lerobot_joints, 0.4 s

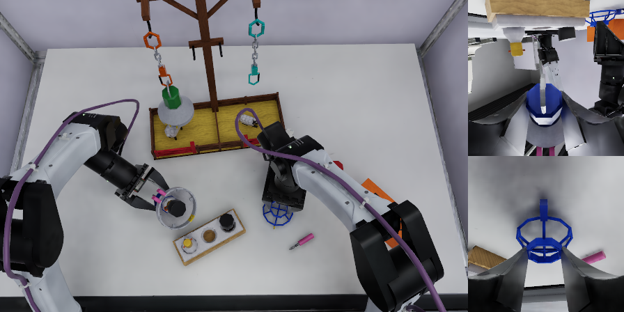R joints 28 112 77 -54 0 42, 284 -129 38, 3 1 -100, -24 -97 -1, 41. L joints -8 120 84 -81 49 -53, 267 125 126, -40 -70 -58, 85 -53 5, 36. Camera 68 -35 899, 37 2 -93, 0 -100 -2
{"right_j1.pos": 27.6, "right_j2.pos": 111.8, "right_j3.pos": 77.1, "right_j4.pos": -53.7, "right_j5.pos": 0.2, "right_j6.pos": 42.0, "right_grip.pos": 48, "left_j1.pos": -8.3, "left_j2.pos": 120.3, "left_j3.pos": 84.5, "left_j4.pos": -80.7, "left_j5.pos": 48.9, "left_j6.pos": -52.5, "left_grip.pos": 42}

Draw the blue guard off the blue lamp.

{"right_j1.pos": 27.4, "right_j2.pos": 112.0, "right_j3.pos": 77.3, "right_j4.pos": -55.0, "right_j5.pos": 0.3, "right_j6.pos": 41.9, "right_grip.pos": 0, "left_j1.pos": -8.3, "left_j2.pos": 120.3, "left_j3.pos": 84.5, "left_j4.pos": -80.7, "left_j5.pos": 48.9, "left_j6.pos": -52.5, "left_grip.pos": 0}
